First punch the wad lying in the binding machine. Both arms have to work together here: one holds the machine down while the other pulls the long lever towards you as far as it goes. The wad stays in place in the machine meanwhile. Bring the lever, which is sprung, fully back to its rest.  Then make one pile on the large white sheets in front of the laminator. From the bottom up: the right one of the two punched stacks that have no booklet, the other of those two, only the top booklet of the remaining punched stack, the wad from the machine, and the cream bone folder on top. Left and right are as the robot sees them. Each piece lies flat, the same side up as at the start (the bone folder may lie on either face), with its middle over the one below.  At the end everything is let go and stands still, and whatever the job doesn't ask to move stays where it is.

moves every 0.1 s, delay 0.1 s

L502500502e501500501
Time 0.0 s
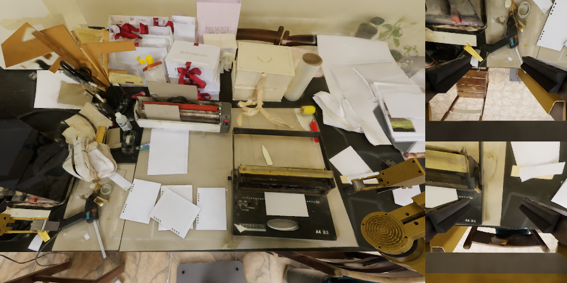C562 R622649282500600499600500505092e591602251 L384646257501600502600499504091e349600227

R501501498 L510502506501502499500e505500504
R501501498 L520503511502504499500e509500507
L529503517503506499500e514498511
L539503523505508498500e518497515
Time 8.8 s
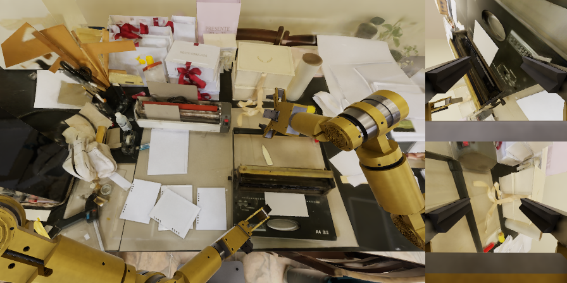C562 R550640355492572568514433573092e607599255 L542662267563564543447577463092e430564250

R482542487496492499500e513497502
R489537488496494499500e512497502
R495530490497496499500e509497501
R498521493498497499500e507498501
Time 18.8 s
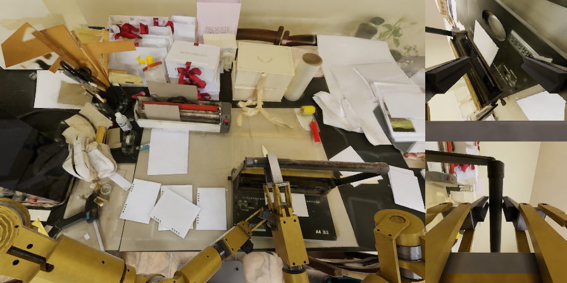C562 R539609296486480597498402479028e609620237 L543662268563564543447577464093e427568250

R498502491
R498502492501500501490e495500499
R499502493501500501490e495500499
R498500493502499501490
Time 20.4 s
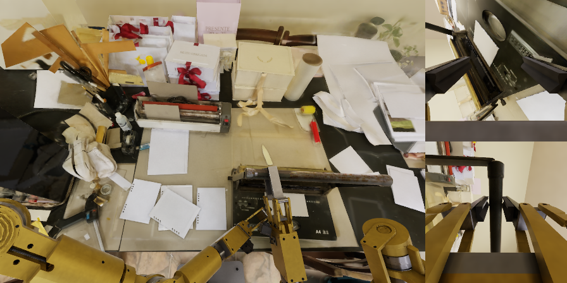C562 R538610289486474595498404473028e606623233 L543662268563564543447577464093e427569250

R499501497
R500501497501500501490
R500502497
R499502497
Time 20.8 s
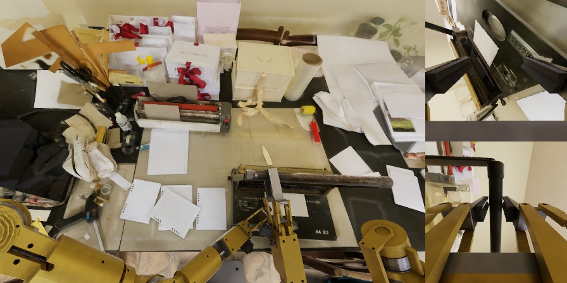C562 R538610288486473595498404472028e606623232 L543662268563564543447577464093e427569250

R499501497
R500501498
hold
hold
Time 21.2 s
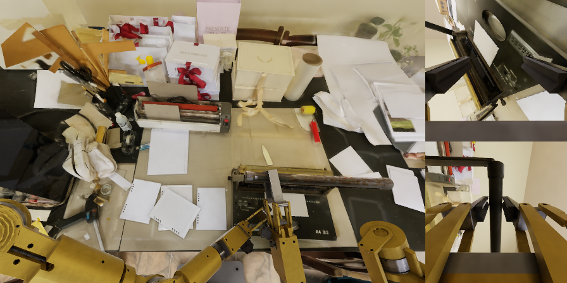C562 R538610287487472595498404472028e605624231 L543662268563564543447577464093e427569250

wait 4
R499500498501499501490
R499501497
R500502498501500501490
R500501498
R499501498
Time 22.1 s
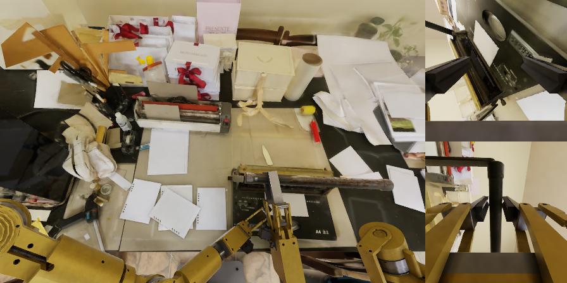C562 R538610286486471595498405470028e605624231 L543662268563564543447577464093e427569250

R500501498501500501490
R500501497
R499501498501499501490
R499501498
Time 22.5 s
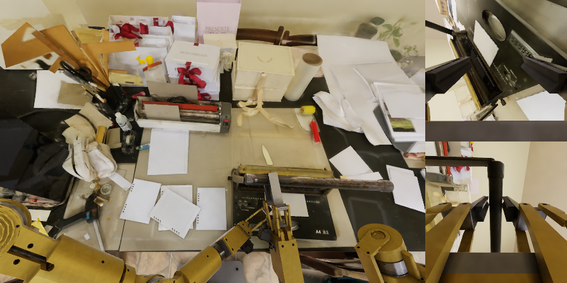C562 R538610285487469594498405469028e605625230 L543662268563564543447577464093e427569250

R500501497501499501490
R500501497
R500501498501500501490
R500501498
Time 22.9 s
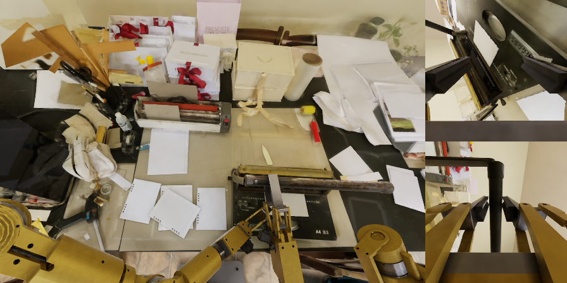C562 R538611285486468594497406467028e605625230 L543662268563564543447577464093e427569250

R500501498501500501490
R500501497
R499501498
R499502498501499501490
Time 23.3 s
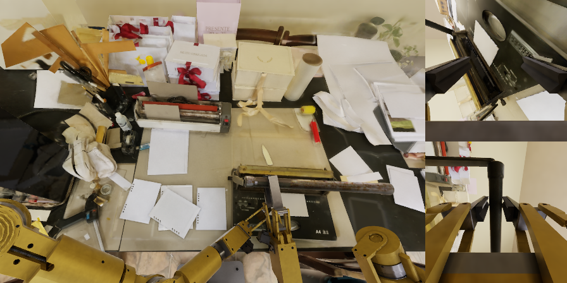C562 R538611284487467593497406466028e605625229 L543662268563564543447577464093e427569250

R500502498
R500501497501499501490
R500500498
R500501498501500501490
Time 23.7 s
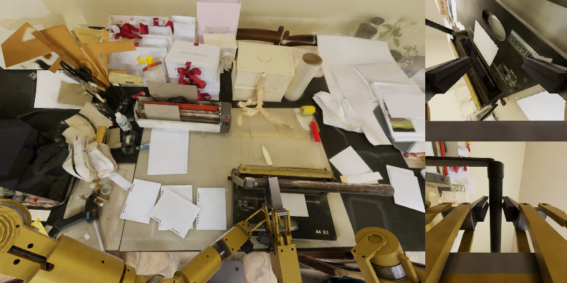C562 R538611283486465593497407464028e605626228 L543662268563564543447577464093e427569250

R500502498
R500502497501500501490
R500500500500500500490 L500501501
R500500500
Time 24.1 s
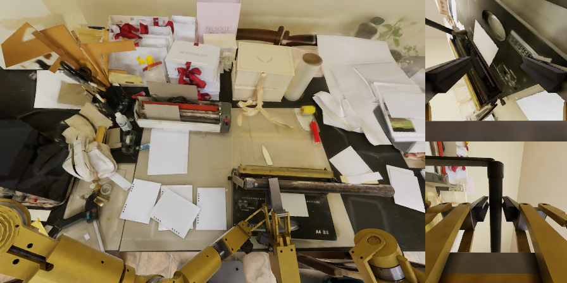C562 R538611283487463592498407463028e604626228 L543662267563564543447577463091e427569250

R500500500
R500500501
R500500502
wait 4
R501499506495500502490
R502498512490499502490
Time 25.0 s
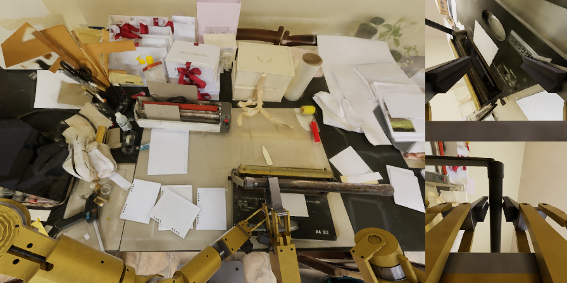C562 R538611284487465593497406465028e605626229 L542662267563564543447577463091e427569250

R502497509492499503490
R502497510496500502490
R501497512497500501490 L499501500
R502496514497500502490 L500501500
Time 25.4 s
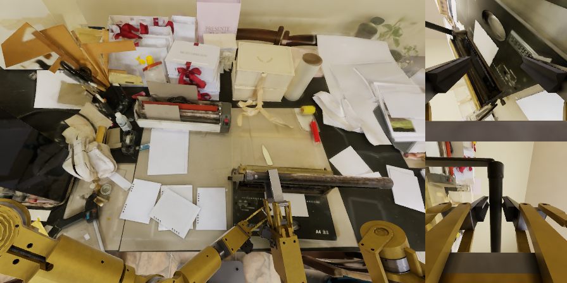C562 R538610288487474596498403474028e606623232 L542662267563564543447577463091e427569250

R502496514497500502490 L500502500
R502497515497500501490
R502497515496500501490
R502497515496500501490
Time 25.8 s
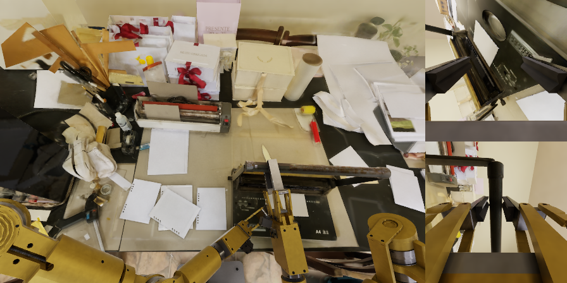C562 R539609294487479597499402479028e607621236 L543662268563564543448577463092e427569250

R502498514497500501490
R502498514497500501490
R502499515497500501490
R502499515497500501490
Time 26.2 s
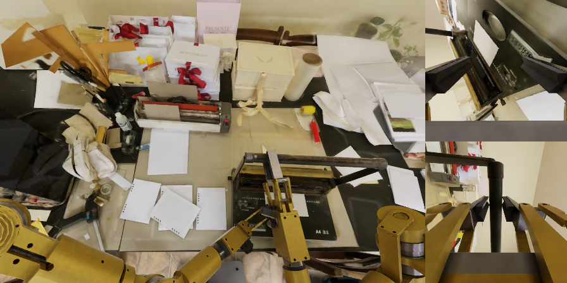C562 R539609300487484598499401484028e609618239 L543662268563564543448577463092e427569250

R503499514497500501490
R503500514497500502490e503488512
R502501515497500502490e503487512
R501499515497500501490
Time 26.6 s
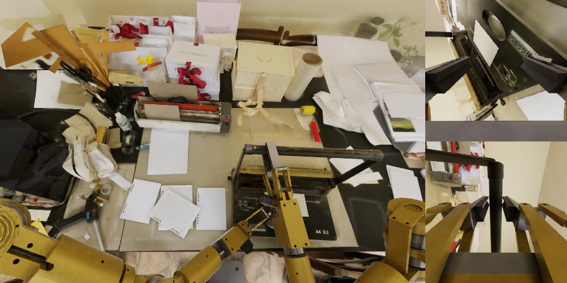C562 R539609306487489599499401489029e610614243 L543662268563564543448577463092e427569250

R502500515497500501490
R502501514496500501490
R502502514496500501490
R502502514496500501490
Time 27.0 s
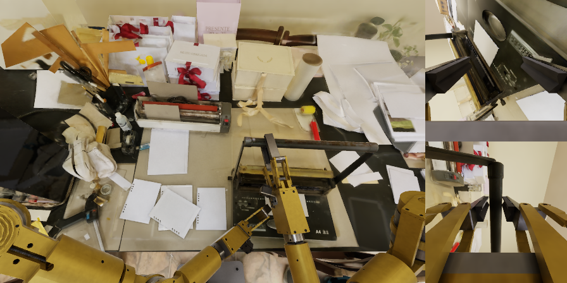C562 R540610311487495599499400495029e612611246 L543662268563564543448577463092e427569250

R503503515496500501490
R503503514496500502490e503487510
R502504514495501502490e502486511
R501502514495500501490
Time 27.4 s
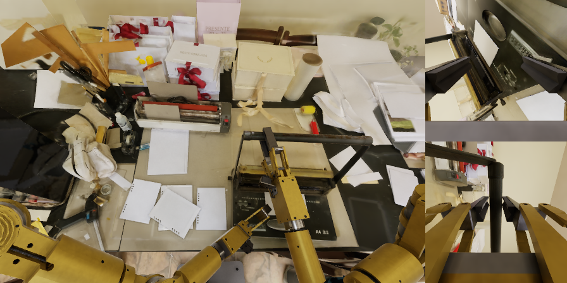C562 R540612317486502599500400501029e614607249 L543662268563564543448577463092e427569250

R502503514495500501490
R502504514495500502490
R502505513495500502490
R503505513494501501490
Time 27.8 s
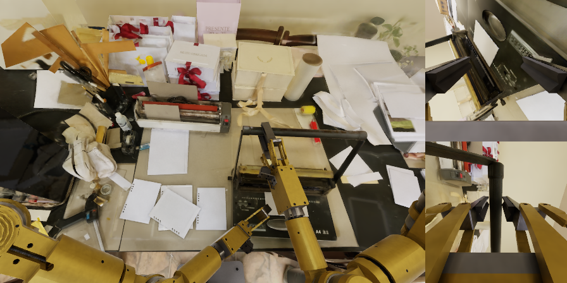C562 R540615323486510599500400510029e616603252 L543662268563564543448577463092e427569250

R503505514494501501490e503486509
R502505513495500502490e504485509
R502505513495500501490
R502506513495501501490
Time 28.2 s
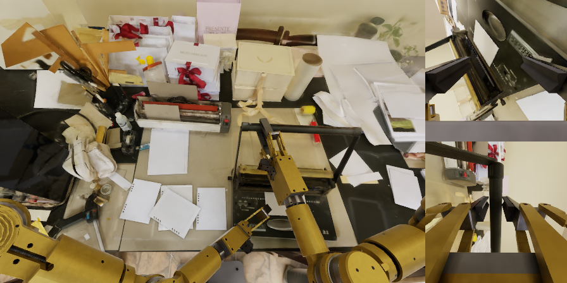C562 R541618328486518597500402518029e617599255 L543662268563564543448577463092e427569250

R502507513495501501490
R502508512495500501490
R503508511495500502490
R503508511495501501490
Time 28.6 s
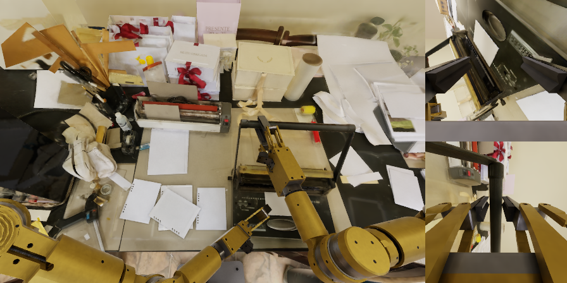C562 R541622333486526596501404526029e619596256 L543662268563564543448577463092e427569250

R503509512494501501490e503490505
R501505507497500501490e502491504
R502503507497500501490
R501508508495500501490
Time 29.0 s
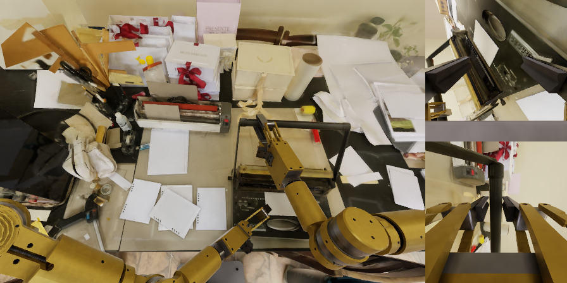C562 R541626336486532594501406533029e620593257 L543662268563564543448577463092e427569250

R502510510495501501490
R502510510495501501490
R501511509494500501490
R502511509494500501490
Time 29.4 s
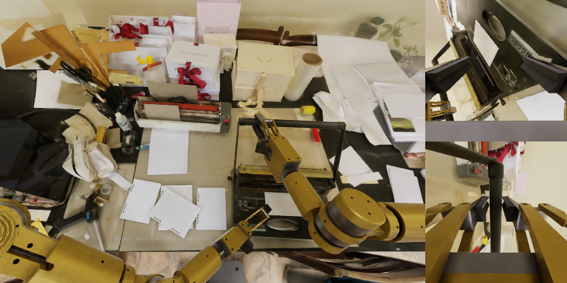C562 R541630340486540591501408540028e621592258 L543662268563564543448577463092e427569250

R502511509495501501490
R502511509495501501490
R501511507494500501490
R502512507494500501490
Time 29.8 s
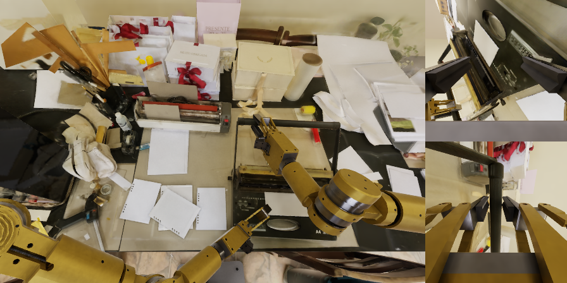C562 R541635343486547587502412548028e622591259 L543662268563564543448577463092e427569250

R502512508495501501490
R501512507495501501490
R500512506495500501490
R501512506494500501490
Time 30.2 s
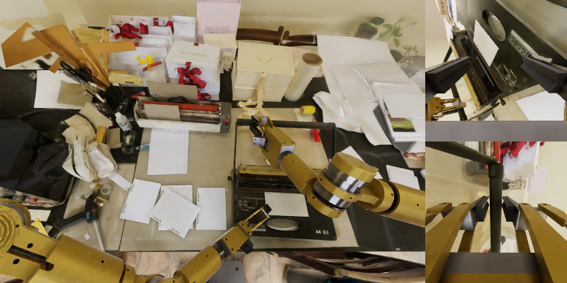C562 R542641346486554583502416555028e622590259 L543662268563564543448577463092e427569250

R502513506494501500490
R501512505495501500490
R500513504495500501490
R501513504494500501490
